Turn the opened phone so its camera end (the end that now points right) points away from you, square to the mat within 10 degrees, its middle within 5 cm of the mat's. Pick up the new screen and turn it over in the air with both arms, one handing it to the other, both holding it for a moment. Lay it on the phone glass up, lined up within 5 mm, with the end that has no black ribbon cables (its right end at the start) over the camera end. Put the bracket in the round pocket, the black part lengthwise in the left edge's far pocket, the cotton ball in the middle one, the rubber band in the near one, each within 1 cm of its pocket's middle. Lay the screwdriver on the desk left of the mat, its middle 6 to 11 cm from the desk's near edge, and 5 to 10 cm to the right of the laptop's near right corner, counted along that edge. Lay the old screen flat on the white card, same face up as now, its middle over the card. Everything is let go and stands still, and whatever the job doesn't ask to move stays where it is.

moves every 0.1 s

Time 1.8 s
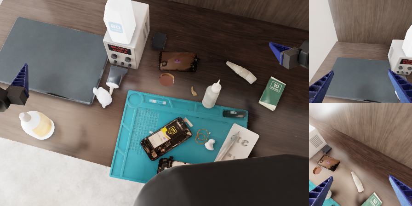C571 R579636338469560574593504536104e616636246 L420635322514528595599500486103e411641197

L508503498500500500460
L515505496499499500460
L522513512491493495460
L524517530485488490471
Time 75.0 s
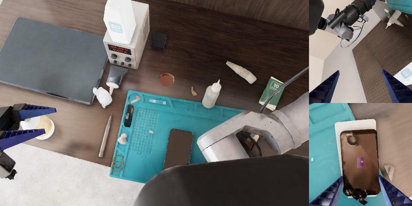C571 R554691277531593519580485442066e592604289 L451634288600500510493570571082e395621219

R501501502
hold
hold
R500500500500500499515
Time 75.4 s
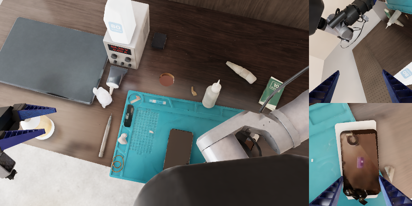C571 R555691277532593520580485442069e591602289 L451634288600500510493570571082e395621219

R500500500500500499515
R500491501501500500509
R501483501e497477504
R506465506e507460501
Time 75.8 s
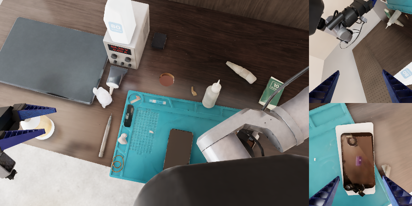C571 R556686277532593519580485441080e591597289 L451634288600500510493570571082e395621219

R513452511
R519454514
R526461514
R520474510
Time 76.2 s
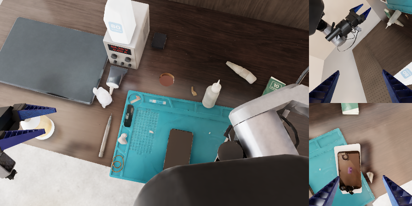C571 R565669282532593520580485442080e603581284 L451634288600500510493570571082e395621219

R511485508
R504493503e505488494
R500498501e499492499
hold
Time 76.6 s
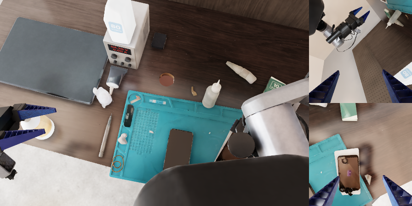C571 R566666283532593520580485442080e606577281 L451634288600500510493570571082e395621219

hold
hold
hold
hold
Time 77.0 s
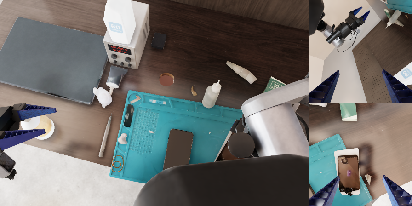C571 R566666283532593520580485442080e606577281 L451634288600500510493570571082e395621219

hold
hold
hold
hold
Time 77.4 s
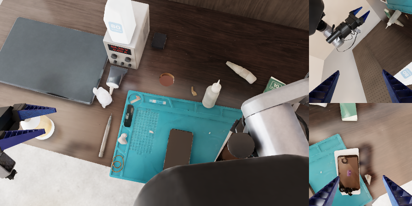C571 R566666283532593520580485442080e606577281 L451634288600500510493570571082e395621219

hold
hold
hold
hold
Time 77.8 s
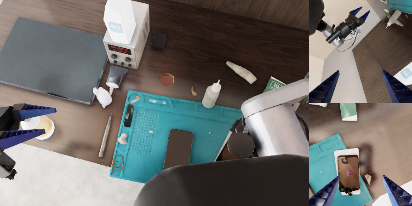C571 R566666283532593520580485442080e606577281 L451634288600500510493570571082e395621219

done
